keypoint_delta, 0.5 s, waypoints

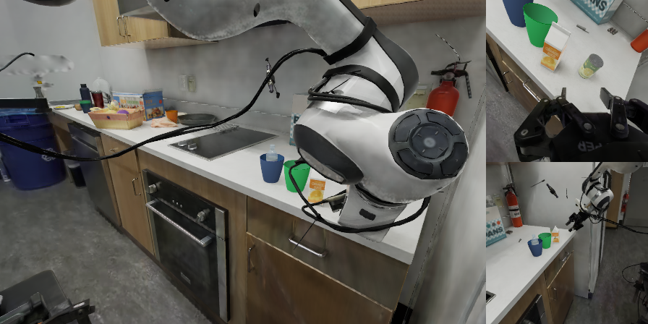R 256 276 468, 24 62 75, 94 -35 -1, 64. Camera 537, 0 37 93, 100 0 0

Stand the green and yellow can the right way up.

R497553501528416555520453508
